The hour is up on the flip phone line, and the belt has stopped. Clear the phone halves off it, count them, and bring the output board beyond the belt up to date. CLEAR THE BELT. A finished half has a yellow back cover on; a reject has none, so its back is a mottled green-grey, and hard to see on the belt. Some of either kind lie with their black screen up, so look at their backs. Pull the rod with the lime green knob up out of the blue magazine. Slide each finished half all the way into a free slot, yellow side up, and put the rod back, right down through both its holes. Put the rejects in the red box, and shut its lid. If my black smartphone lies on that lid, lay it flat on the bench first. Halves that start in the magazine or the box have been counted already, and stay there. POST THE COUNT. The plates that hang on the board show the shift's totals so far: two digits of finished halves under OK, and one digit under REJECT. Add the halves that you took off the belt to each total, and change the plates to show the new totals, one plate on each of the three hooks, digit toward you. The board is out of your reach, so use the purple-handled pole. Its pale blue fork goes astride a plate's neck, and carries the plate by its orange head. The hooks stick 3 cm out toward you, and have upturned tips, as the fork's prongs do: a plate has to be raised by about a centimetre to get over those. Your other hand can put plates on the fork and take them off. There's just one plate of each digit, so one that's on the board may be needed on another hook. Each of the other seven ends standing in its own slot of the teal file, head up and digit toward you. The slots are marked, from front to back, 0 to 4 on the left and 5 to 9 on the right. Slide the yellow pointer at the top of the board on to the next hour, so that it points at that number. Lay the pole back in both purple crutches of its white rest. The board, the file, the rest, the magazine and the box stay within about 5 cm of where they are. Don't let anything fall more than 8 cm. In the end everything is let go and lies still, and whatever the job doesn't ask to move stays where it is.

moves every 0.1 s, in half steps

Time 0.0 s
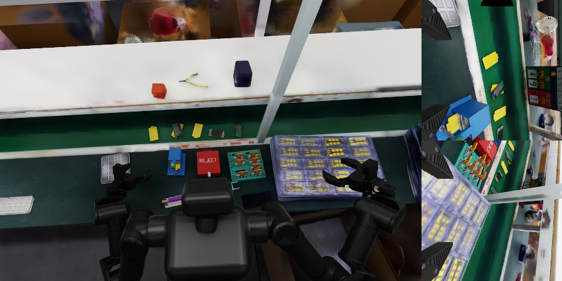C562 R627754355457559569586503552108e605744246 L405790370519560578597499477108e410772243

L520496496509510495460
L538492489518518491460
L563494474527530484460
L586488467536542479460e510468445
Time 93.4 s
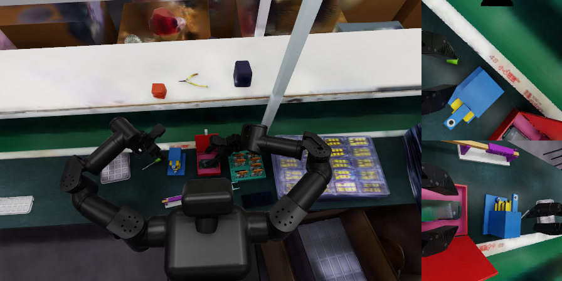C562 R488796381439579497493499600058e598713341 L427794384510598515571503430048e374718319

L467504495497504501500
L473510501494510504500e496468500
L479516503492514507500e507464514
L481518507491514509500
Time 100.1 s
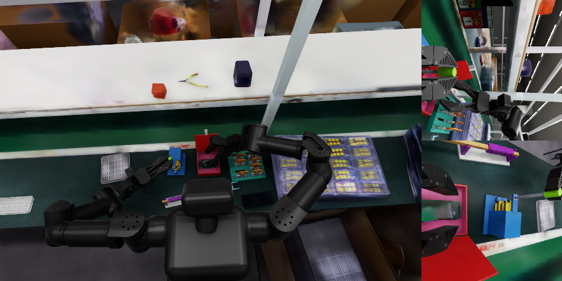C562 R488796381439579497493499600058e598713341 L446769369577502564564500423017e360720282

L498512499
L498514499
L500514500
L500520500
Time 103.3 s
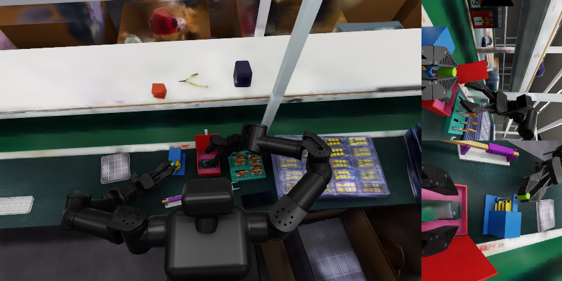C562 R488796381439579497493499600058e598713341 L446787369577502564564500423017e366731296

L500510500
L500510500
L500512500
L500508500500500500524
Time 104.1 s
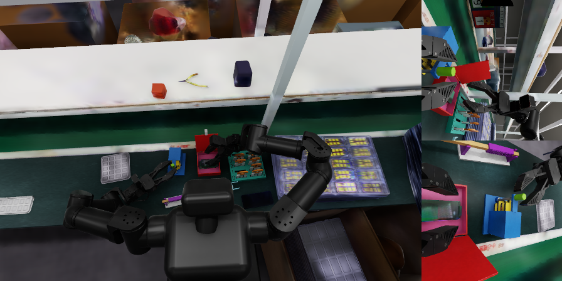C562 R488796381439579497493499600058e598713341 L446789369577502564564500423039e367733297

Le498504490
Le498504490
hold
hold
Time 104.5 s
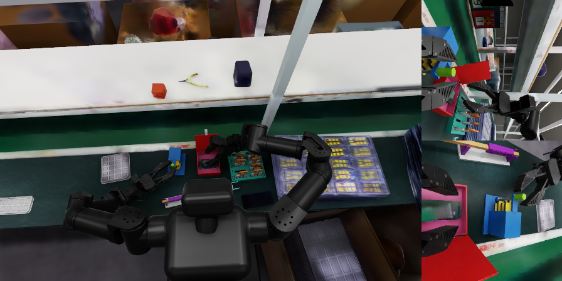C562 R488796381439579497493499600058e598713341 L446789369577503564564500423039e366733296

hold
hold
hold
hold
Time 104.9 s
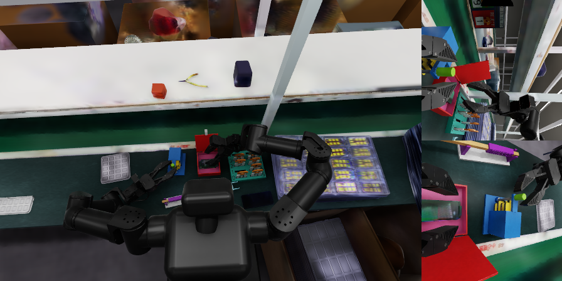C562 R488796381439579497493499600058e598713341 L446789369577502564564500423039e366733296

hold
hold
Re494472508
Re486444516
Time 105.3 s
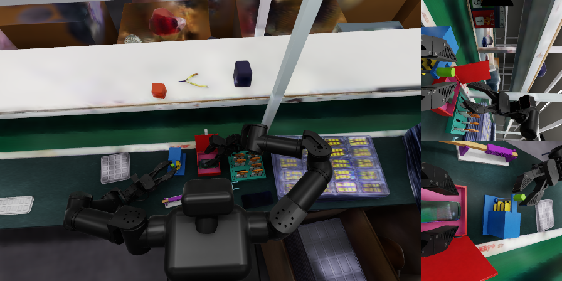C562 R488795380438578496494500600058e598712341 L446789369577502564564500423039e366733296

R504502502e478432518
R505502503e474428519
R503494508e467422518
R501488516e461418517
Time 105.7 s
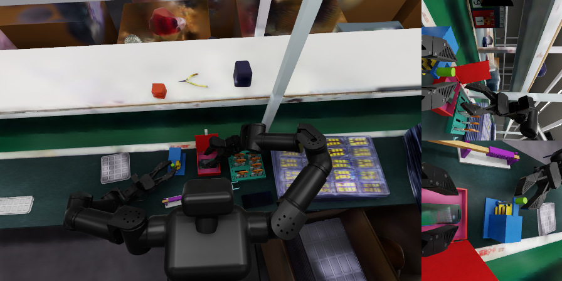C562 R488797378439579495492501600058e594701345 L446789369577502564564500423039e366733296

R505490518
R512494517
R506494511
R503496508
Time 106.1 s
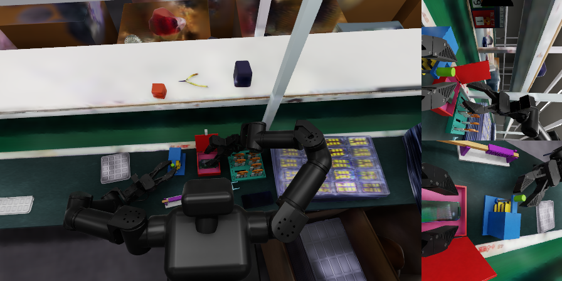C562 R488795380438579496493499600058e591695346 L446789369577502564564500423039e366733296

R505500504
R506504501
R503502499
hold
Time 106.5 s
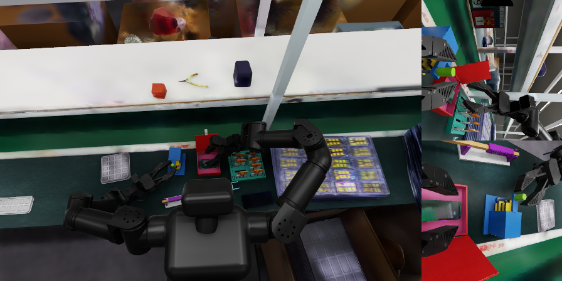C562 R488796380439579497493499600058e591694346 L446789369577502564564500423039e366733296

hold
hold
hold
R499482506498512499486 L487486485
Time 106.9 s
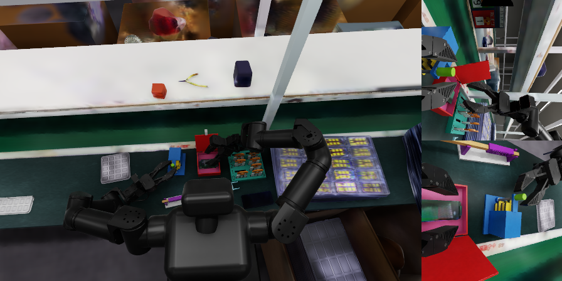C562 R489795381439579497496500600057e591693346 L446789368577502564564500423039e366732294

R500464513498522499486 L473472472499502502500
R498430523500540500489 L482478439492514516510
R498406532500556500495 L498486411486526529510
R495388533502558501500 L514492400483534536508
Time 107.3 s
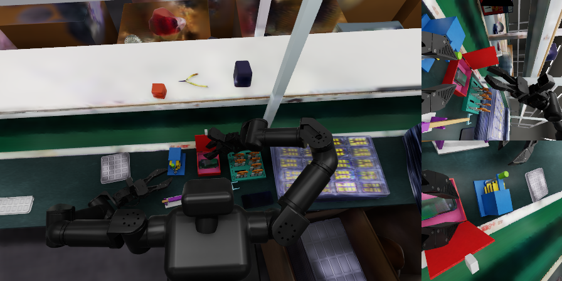C562 R489781386442580517530501595045e593686343 L443788352584521551551502414047e361720278

R496386538502562501500 L530500399481538542500
R496406536502564501500 L533498405481538540500
R495426535501562498500 L532500407484538539500
R495456531498562499500 L533526443491526524500e498480504
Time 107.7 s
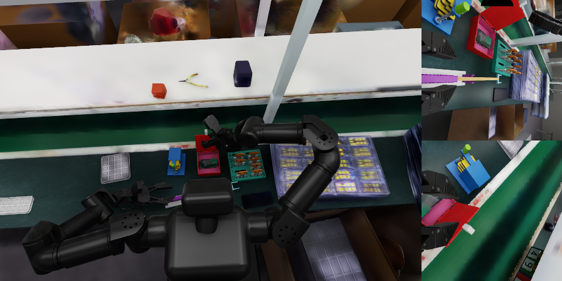C562 R489764395458580543572501569044e590679342 L449791332583551523526501403049e361711261

R493472534500564500500 L533550476497512512500e492506549
R495498529498564499500 L522556486495506506500
R494510528498562499500 L512540497
R494518528498558499500 L505522503
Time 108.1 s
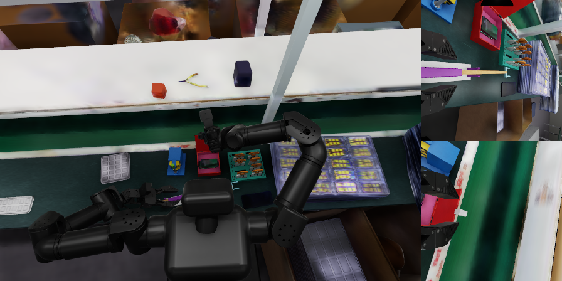C562 R490762402484580557596500527044e578679348 L454800330582555518522500402049e360713269

R492518527497554501500 L501510498
R492526521497530501500
R492530518500508500500
R499520513
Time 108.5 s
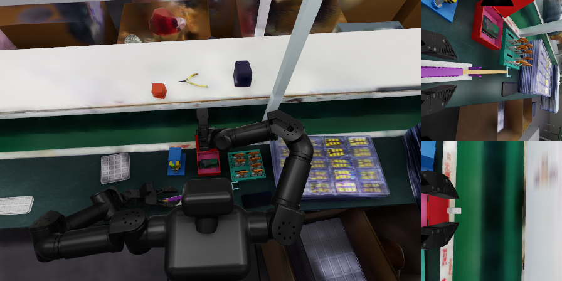C562 R489767407495581559600500508044e569683352 L454800330582555518522500402049e360713270

R498508504
hold
hold
hold
R499516513499500502488
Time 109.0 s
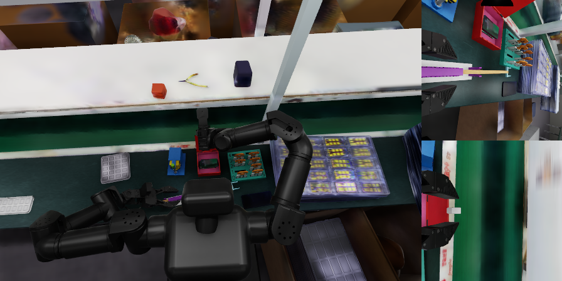C562 R489767407495581559600500508044e569683353 L454800330582555518522500402049e360713270

R499530522500500500488
R502536523498500499491
R500532520
R501518512498502499477
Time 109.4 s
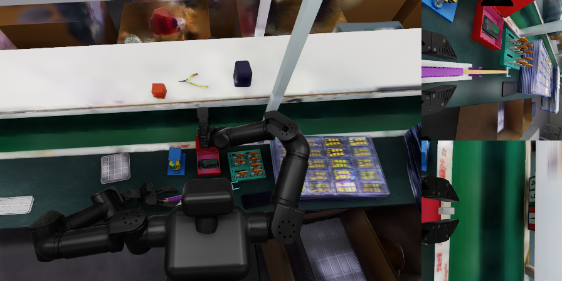C562 R488773412495581559600501508030e567687354 L454800330582555518522500402049e360713270

R501508503499500497477
R500502500501500498483
R502500501500500500493
hold
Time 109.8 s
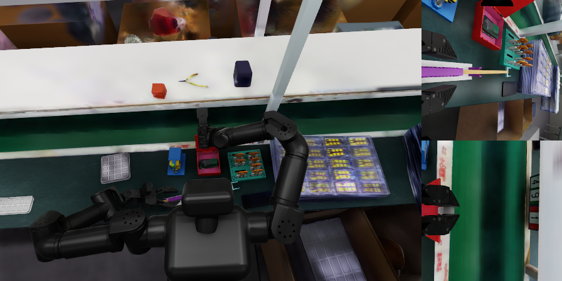C562 R489774412495581558600500508014e566687354 L454800330582555518522500402049e360713270

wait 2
R501494478508500502507
R503488460517500501500
R504490440523500502500
R504494429528500502500
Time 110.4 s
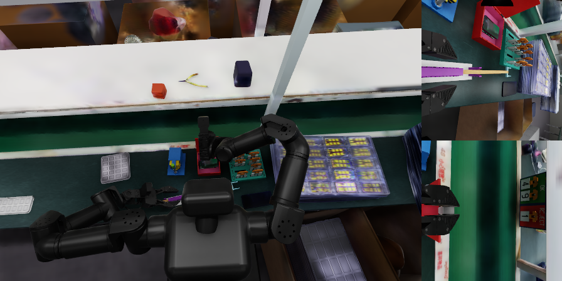C562 R489771406495573568600501507014e567688354 L454800330582555518522500402049e360713270

R504506420518498500500
R503516418507496499500
R504520425489498499500
R505528423472498498500e498480495
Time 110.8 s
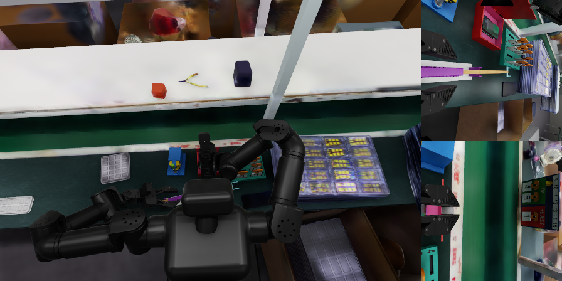C562 R490773391494569572600500508014e564690355 L454800330582555518522500402049e360713270

R504528429466500497500e508476493
R504524435464500496500
R502532439463500498500
R502538444465500499500
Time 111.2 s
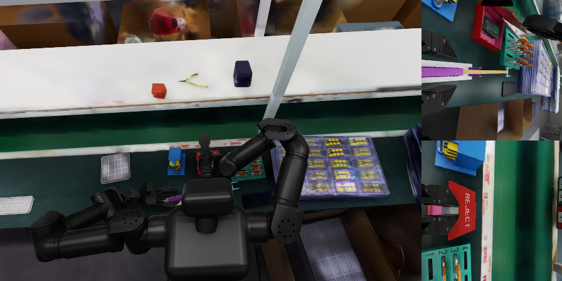C562 R492781375496587548600500508014e567689354 L454800330582555518522500402049e360713270

R503548446468500498500e506512501
R502552453471500500500e501518503
R502558459475500497500
R503562461475500497500
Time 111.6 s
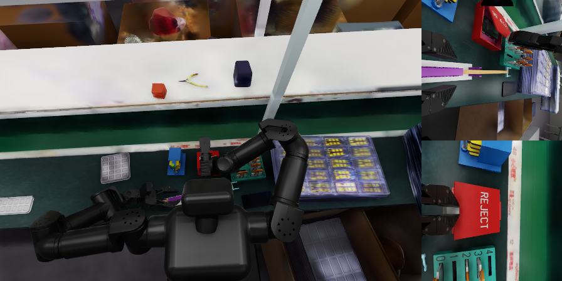C562 R492792365498596529600500508014e568693355 L454800330582555518522500402049e360713270

R501558470478500499500
R500552476483500499500e507550503
R501544483485500500500e508548502
R500540485487500500500
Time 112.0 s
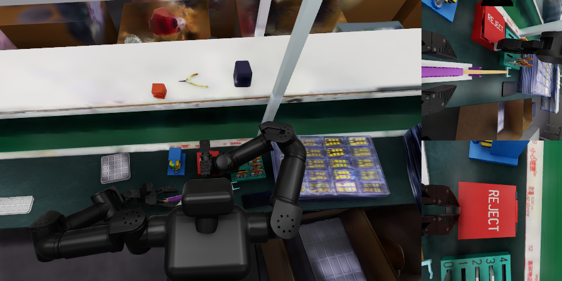C562 R493802361498598518600500508014e569701356 L454800330582555518522500402049e360713270

R501532489489500499500
R502530492489500499500
R501518494494500499524e504526500
R501510494498500499524e504522500
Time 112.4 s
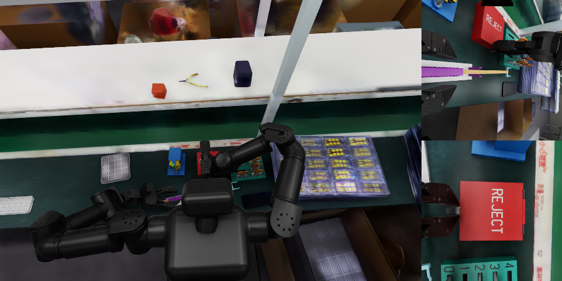C562 R493806360499599513600500508025e569705356 L454800330582555518522500402049e360713270

R502502496498502499518
R500500500500502500507
R501500503
hold
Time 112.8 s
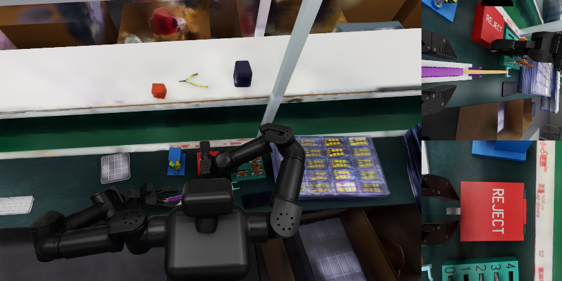C562 R492806360499599513600500507037e569706356 L454800330582555518522500402049e360713270

hold
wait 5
R501480498 L505518503503500499488
R502462496 L512536503503500499488
R499442497 L507546499498500499491
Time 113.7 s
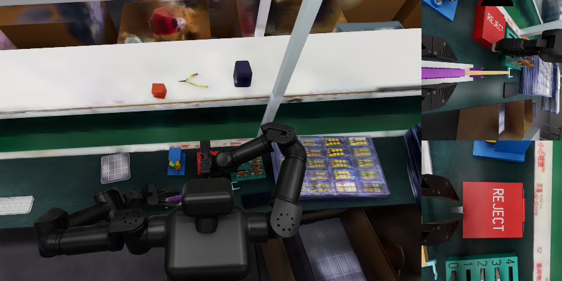C562 R493801359499599512600500507037e571704355 L455805330582554519522501402040e360716274

R499432497 L504546497
R496444498e518490495 L499544497
R496460500e515502496 L499538497
R497484496 L498522499
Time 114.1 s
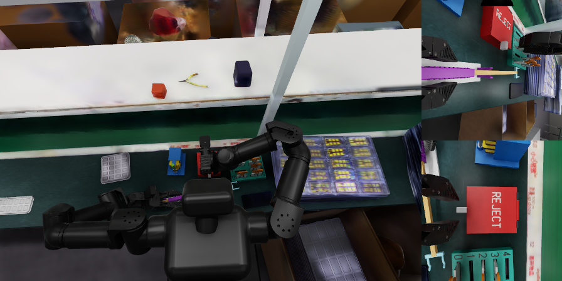C562 R493792359499599513600500507037e573702355 L455813330582554519522500402038e360720279

R497496496 L498508499
L500500500500500500462
L500500500500500500462
L500500500500500500473
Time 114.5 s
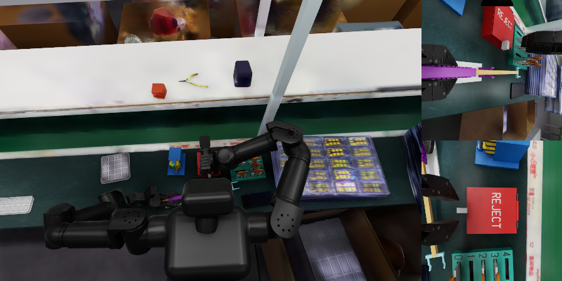C562 R493791359499599513600500507037e574701354 L455813330582554519522500402020e360720279

L500500500500500500480
L500500500500500500480
L500500500500500500480
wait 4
R507488519507490503500 L500476500
R516476536514482507500 L500454500
R532454573525470514500 L503424504
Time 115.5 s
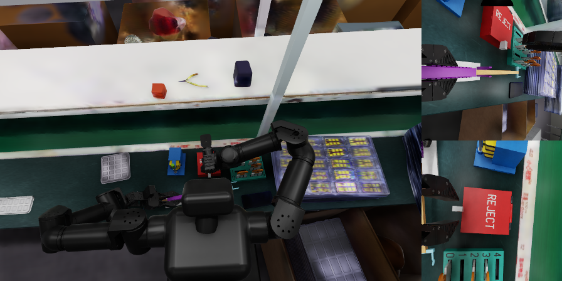C562 R494789362495598517599502515037e577700353 L454810329581555518522499403020e360718276

R542440595534460518500 L506408505
R553430613540458519500 L508386511503498499490
R555426614541454521500 L509372513503496499490
R558424618541454521500 L534412555505474498490
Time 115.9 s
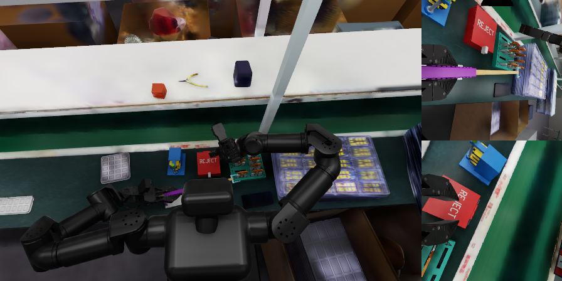C562 R502775384467586538583508555037e600693339 L455788333580555523529499404020e360709264

R558426616540456519500 L553462595506452501490e495502529
R552438597533466515500 L563496600503446499490e490528573
R544448580527474513500 L568510596501446498490
R530464554518482508500 L562518598501448498490
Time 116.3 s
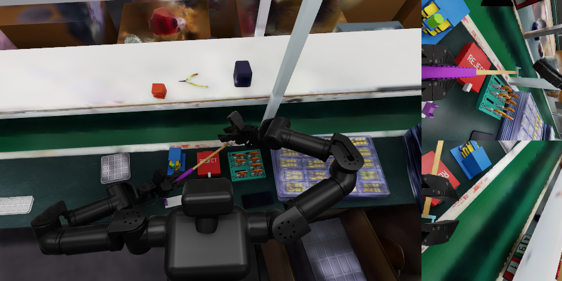C562 R510763402447572544565502576037e612695327 L466789356562555556567501425020e360716278

R524476538511490505500 L561516601501452498490
R511486518507494503500 L550514610501458498490
R508494511 L545510616503462499490
L538506626504462500490
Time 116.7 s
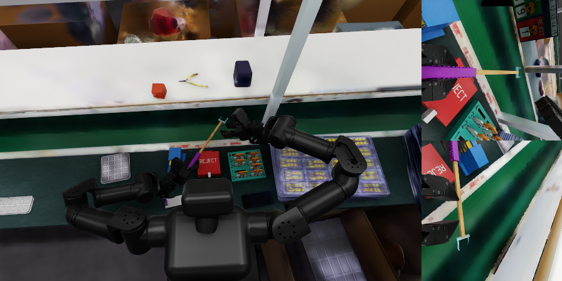C562 R512761405444569545562500578037e613696325 L474793376543556571586501448020e367730302

L536506625503464499490e574572588
L533506628503464499490e582572574
L530506629504464497490
L528506628504464497490
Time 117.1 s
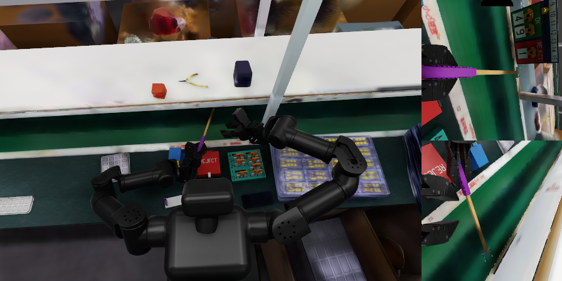C562 R512761406444569545562500578037e613696325 L482796401523555580596501472020e385744320

L526508629503462499490
L524504613503468499490
L520502598501472498490e593532532
L507498580501482498490e566522520
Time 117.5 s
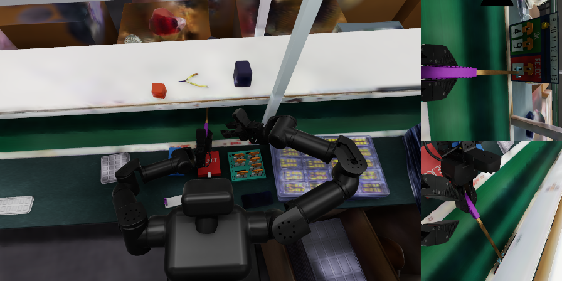C562 R512761406444569545563500578037e613696325 L488799425503555584600501496020e406751331

L503500563501490498490
L496498551
L500492542
L498490528
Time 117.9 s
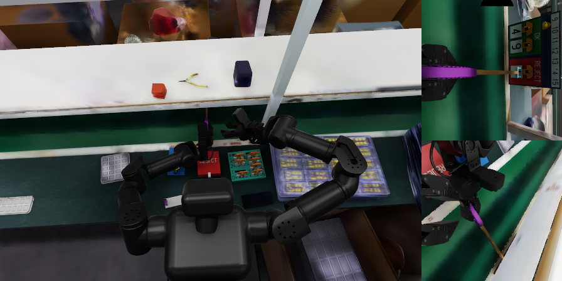C562 R512761406444569545563500578037e613696325 L487800434500555583600501499020e412752333

L499490513
L502490505
L503490504
L503490504
L502490505
L502492505
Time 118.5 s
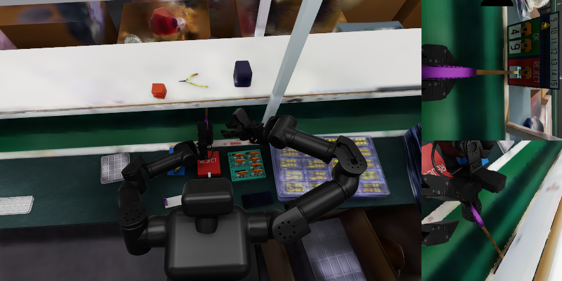C562 R512761406444569545563500578037e613696325 L487799435500555584600501500020e413751334

L501494503
hold
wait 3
L499496506
L498494514
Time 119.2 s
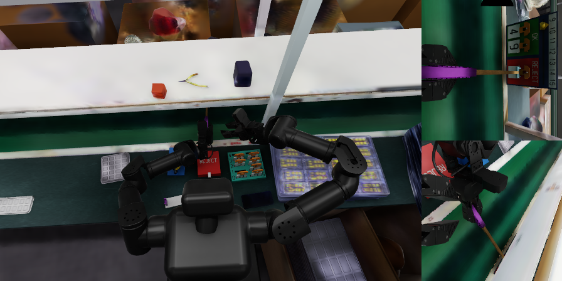C562 R512761406444569545563500578037e613696325 L488798436500554584600500499020e413751334

L497496521
L496498522
L496500522
L498500523
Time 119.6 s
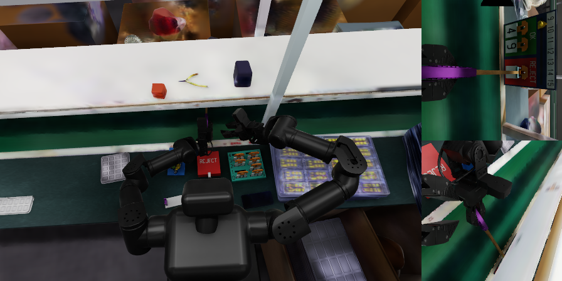C562 R512761406444569545563500578037e613696325 L487798439500554584600500499020e414750335

L498498519
L499494517
L498486510
L498480504
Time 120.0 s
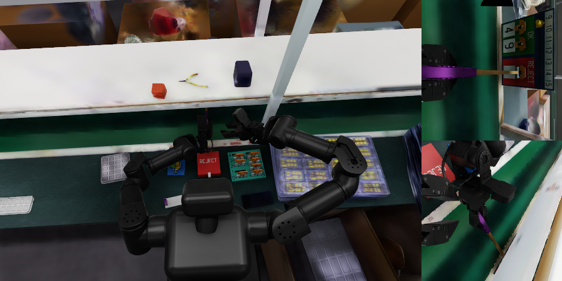C562 R512761406444569545563500578037e613696325 L487796443500555584600500499020e415749337

L498476499
L498476499
L499486488
L499496478
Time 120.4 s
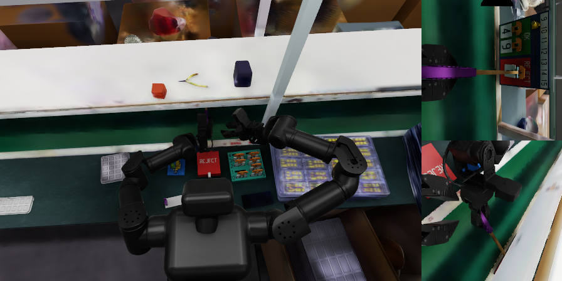C562 R512761406444569545563500578037e613696325 L487792441500555584600500499020e414748337

L499500473
L500502471
R489512508500500500489 L501502461
R479526517500500500489 L502506448e484524477
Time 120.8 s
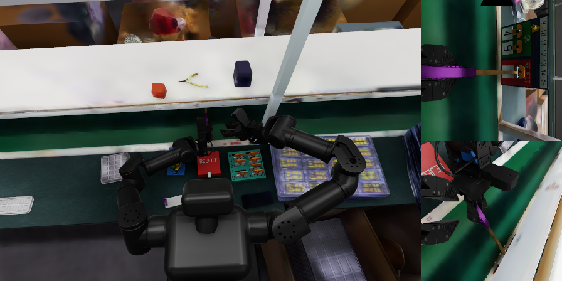C562 R511762407443569545563500578032e612696326 L487791434500554584600501500020e410749334

R470538521498500499491 L497502435497506501490e467524467
R467544524 L489496424496510498490
R474536519 L473482408500514500490
R481528513 L467476385500520500490
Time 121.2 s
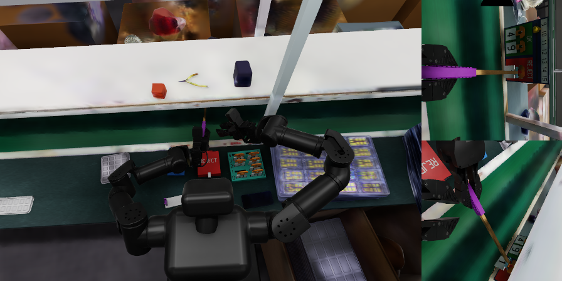C562 R506769411443569545563501578026e607697333 L483788418507554584600501492020e398750326

R489514508 L466476374498522499490
R496506503 L469476373497524501490e409484420
L469476373499524502490e415478414
L463474377500522500490
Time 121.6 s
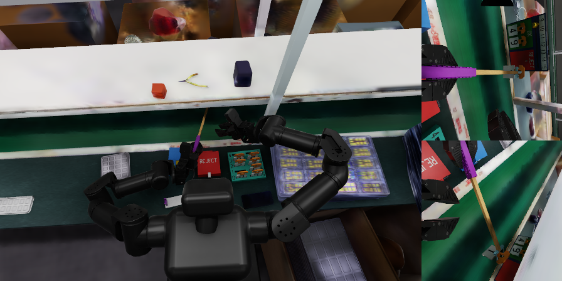C562 R505770412444569545563501578026e606697334 L475783393520555581597501475020e379744309

L455486379498528499490
L448496381498530499490
L434516387497532501490
L432528391497536501490
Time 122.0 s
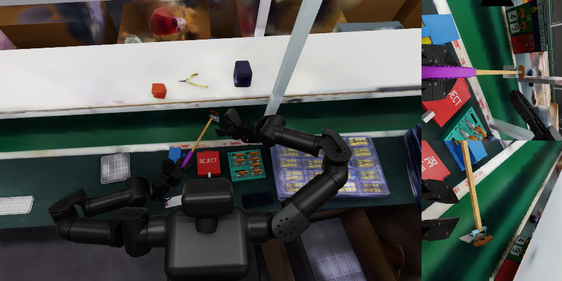C562 R505771412444569545563500578026e606697334 L464781370540553575588501452020e362724287

L431534412496528503490
L442534426495524502490
L459526450496516500490
L466524469496508503490
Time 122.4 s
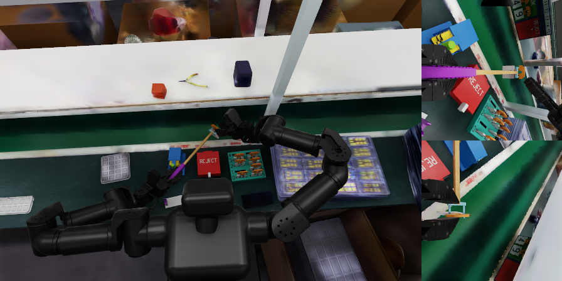C562 R505771412444569545563500578026e606697334 L454786357551554567579501439020e359707273

L484512482
L493508492
L499504497
L499504497
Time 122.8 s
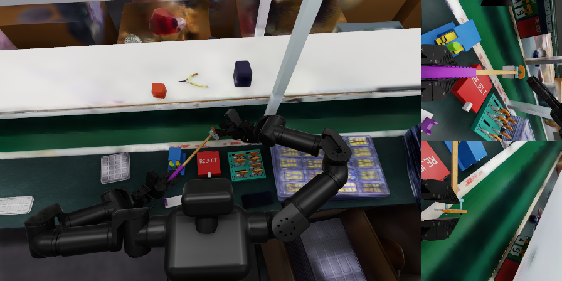C562 R505771412444569545563500578026e606697334 L453787356551555566578501438020e359706272

L499504497
L499504497
L499504497
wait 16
R489512508500500500494
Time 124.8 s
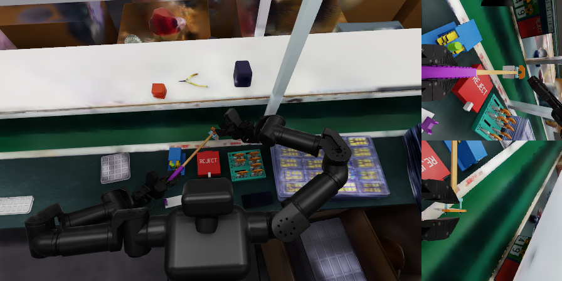C562 R504771412444569545563500578026e606698335 L453787356551555566578501438020e359706272

R479524517500498500494
R474532517500498500495
R474532517
R479530512
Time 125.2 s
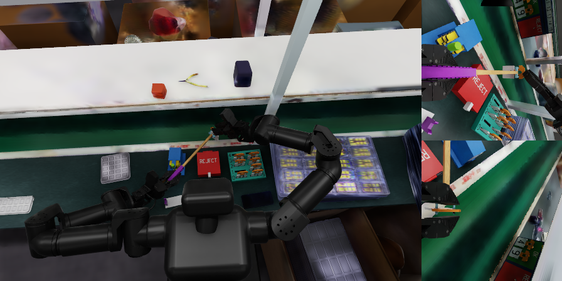C562 R500775416443569545562500578021e601699339 L453787356551555566578501438020e359706272

R483526512
R490516507
R497506501
R500500500498500499479
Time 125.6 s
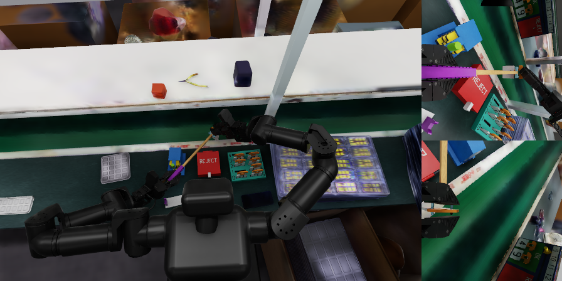C562 R498779417443569545562500578021e599700341 L453787356551555566578501438020e359706272

R500500500500500500479
R498498499500500500487
hold
hold
